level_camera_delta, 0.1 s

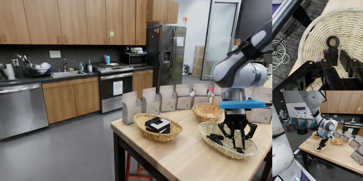R 413 388 497, 0 87 -50, -90 22 37, 27. Camera 423, 0 31 95, 100 -1 0

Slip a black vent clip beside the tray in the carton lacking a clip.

R501507495501500500501
